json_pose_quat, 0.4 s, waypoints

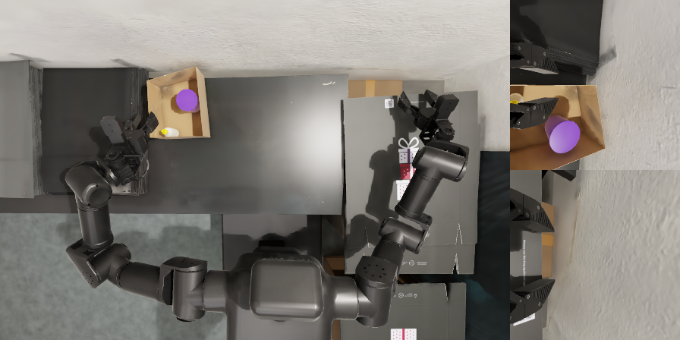R 580 -519 65, 71 4 -70, 6 -100 0, 81. L 482 450 189, 61 6 -79, 9 -100 -1, 42. Camera 374 39 1149, -8 3 -100, 0 -100 -3
{"right": {"position": [0.580, -0.519, 0.065], "rotation": [0.013, -0.922, -0.027, -0.387], "gripper": 0.081}, "left": {"position": [0.482, 0.450, 0.189], "rotation": [0.018, -0.945, -0.041, -0.323], "gripper": 0.042}}

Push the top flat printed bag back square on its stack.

{"right": {"position": [0.588, -0.526, 0.063], "rotation": [0.008, -0.923, -0.024, -0.384], "gripper": 0.080}, "left": {"position": [0.483, 0.451, 0.191], "rotation": [0.018, -0.945, -0.042, -0.324], "gripper": 0.040}}
